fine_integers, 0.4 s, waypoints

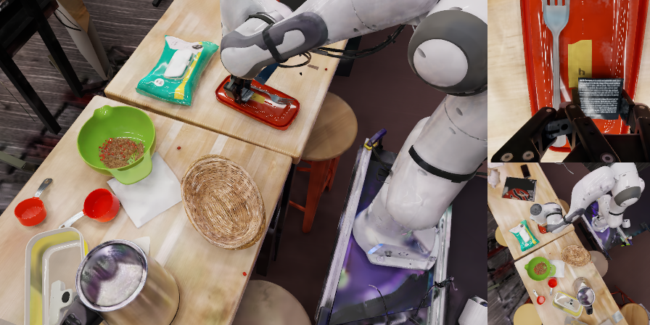R 456 -194 27, -1 -2 -100, 23 97 -2, 43. Camera 215 482 848, 17 -49 -86, -95 -33 -1
45622,-19401,2733,-3571,-31130,294,4308

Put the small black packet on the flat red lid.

45493,-19304,2738,-3550,-31242,-6,239
